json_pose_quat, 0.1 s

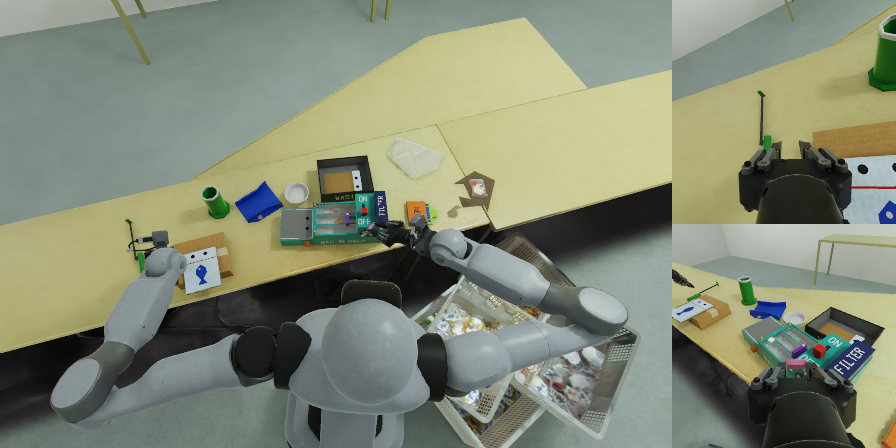R 449 -43 199, 48 65 -58, 80 -60 -1, 30. L 356 689 118, 44 52 -73, 37 -85 -38, 29. Camera -95 41 1249, 46 3 -89, 6 -100 0
{"right": {"position": [0.449, -0.043, 0.199], "rotation": [0.208, -0.796, -0.397, -0.405], "gripper": 0.030}, "left": {"position": [0.356, 0.689, 0.118], "rotation": [0.246, -0.922, -0.125, -0.273], "gripper": 0.029}}

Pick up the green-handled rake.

{"right": {"position": [0.449, -0.042, 0.199], "gripper": 0.000}, "left": {"position": [0.330, 0.739, 0.089], "rotation": [0.311, -0.910, -0.126, -0.243], "gripper": 0.028}}
